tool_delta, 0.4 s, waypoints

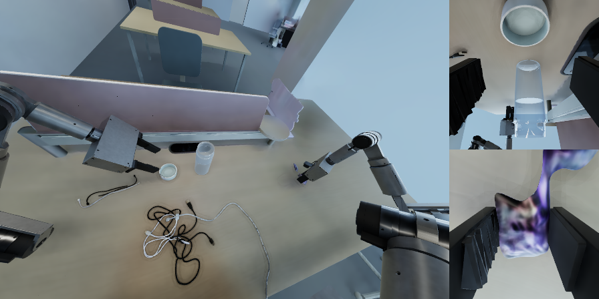R 541 509 282, 0 100 -1, 78 0 63, 38. L -160 426 244, 63 77 15, -22 -1 98, 72. Base. Head -20 54. Camera 547, 18 78 60, 97 -23 0

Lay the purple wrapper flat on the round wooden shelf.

R566501381500500500494 L500500500 B500500500 E500500
